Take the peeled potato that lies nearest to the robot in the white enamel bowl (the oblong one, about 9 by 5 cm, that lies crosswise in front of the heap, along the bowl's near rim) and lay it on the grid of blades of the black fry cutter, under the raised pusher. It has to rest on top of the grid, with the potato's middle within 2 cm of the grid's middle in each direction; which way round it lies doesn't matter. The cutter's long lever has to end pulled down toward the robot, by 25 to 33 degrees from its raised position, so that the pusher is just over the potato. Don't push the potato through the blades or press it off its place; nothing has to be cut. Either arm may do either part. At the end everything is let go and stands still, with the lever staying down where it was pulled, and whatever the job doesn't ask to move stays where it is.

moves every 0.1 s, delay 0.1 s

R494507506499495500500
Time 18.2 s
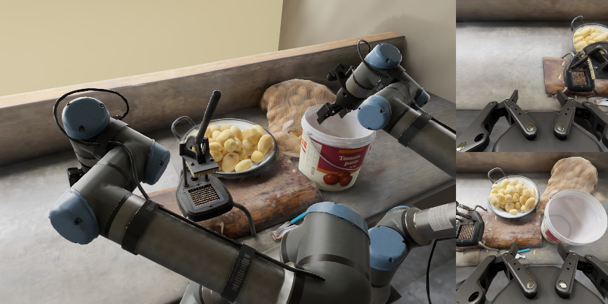C537 R590643483481588544591498542088 L424641401477587543589501545087

R488514512499491501500
R475529524498482501500
R467538532497476502500
R461546539496471502493
R460547540496470503493
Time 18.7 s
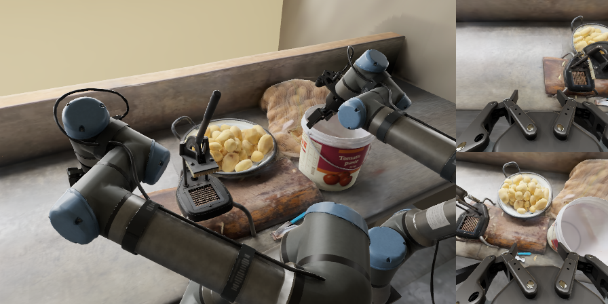C537 R579656494467588534575502566087 L424641401477587543589501545087

R459548540496469502491
R459546540496469502500
R459546540496469502495
R459547540496469503500
R459547540496470503495
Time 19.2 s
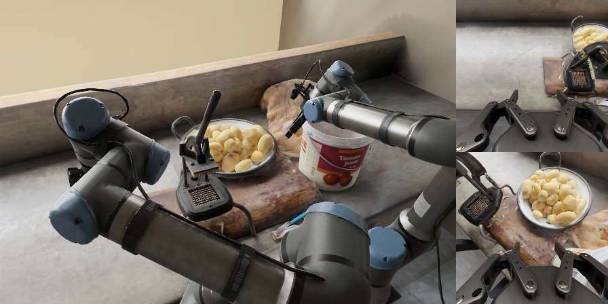C537 R559678513454588507533510594076 L424641401477587543589501545087

R460547539496470502500
R461547537496472502494
R462547534496473502500
R464547530497477502495
R465546526498480502500
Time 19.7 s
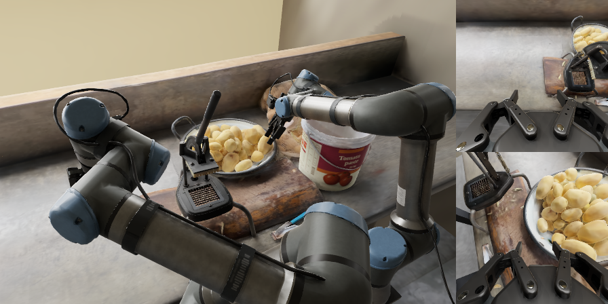C537 R542699529453586481489516598070 L424641401477587543589501545087

R468547517498487501500
R469547509499492501500
R475540503499497500500
R480532501
R491517500
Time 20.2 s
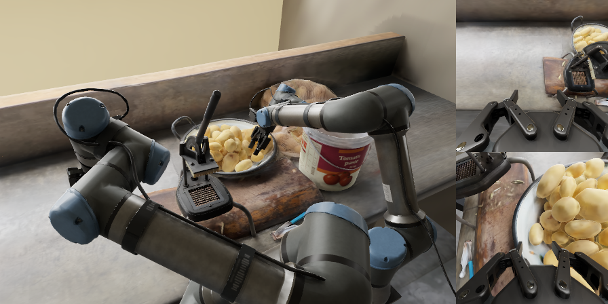C537 R529718534455585473476518596068 L424641401477587543589501545087

R496507500
hold
hold
R499504498
R497507497500501500500
R496509496500502500500
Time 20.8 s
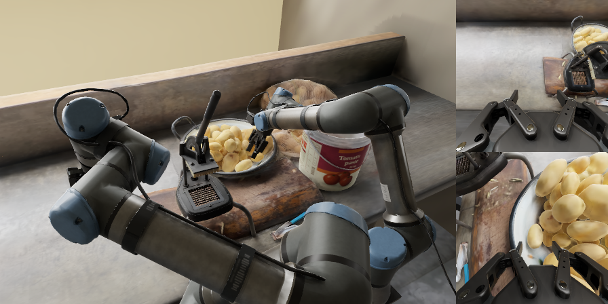C537 R528720534455585473476518596068 L424641401477587543589501545087

R495510496
R496510496500502500500
R495510496
R496509496500502500500
R495509497
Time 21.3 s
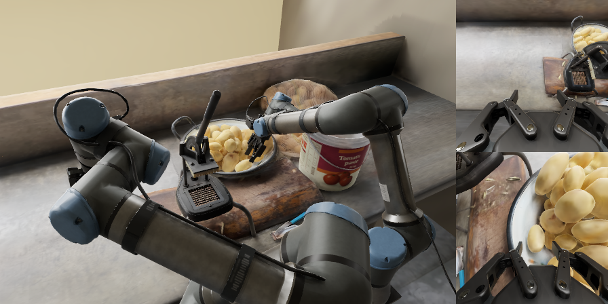C537 R526725532454585475479518596068 L424641401477587543589501545087

R495509497500502500500
R495509497
R495510496500501500493
R495510497500500500493
R495510497500500500489
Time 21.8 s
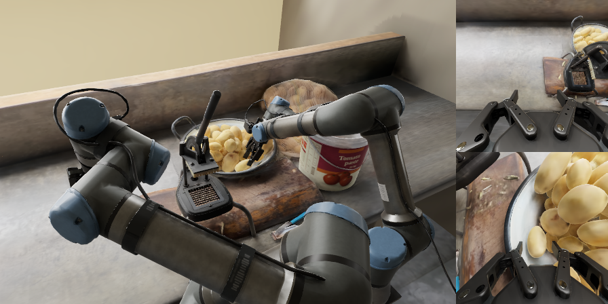C537 R524729530454585476481517597061 L424641401477587543589501545087

R496509497500500500495
R495509497500500500492
R495509497
R496507498
R499504499
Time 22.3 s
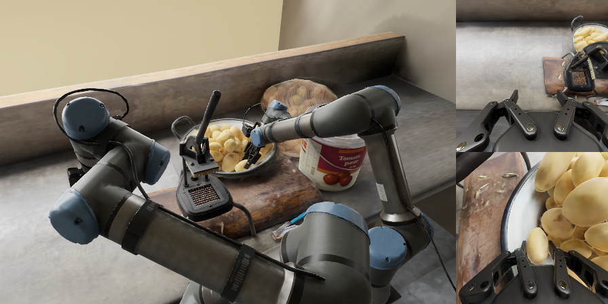C537 R522733529453585476481517597052 L424641401477587543589501545087

R500501500500500500460
R500501500500500500460
R500501499500500500460
R500501499500500500460
R500501499500500499460
